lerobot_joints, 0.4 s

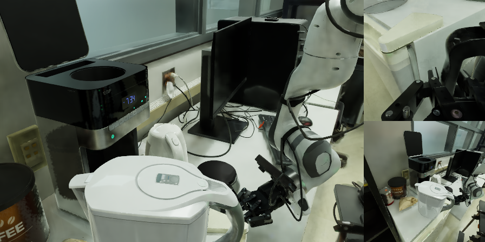R joints -29 44 -3 -135 107 110 7, 475 -59 81, 71 60 -37, 62 -78 -7, 34. Camera 407 512 654, 31 -84 -44, -94 -35 0
{"j1.pos": -28.9, "j2.pos": 44.5, "j3.pos": -3.2, "j4.pos": -135.0, "j5.pos": 107.1, "j6.pos": 110.4, "j7.pos": 7.0, "grip.pos": 39}

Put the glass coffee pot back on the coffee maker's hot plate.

{"j1.pos": -29.3, "j2.pos": 44.0, "j3.pos": -3.1, "j4.pos": -135.3, "j5.pos": 106.9, "j6.pos": 110.3, "j7.pos": 6.6, "grip.pos": 39}
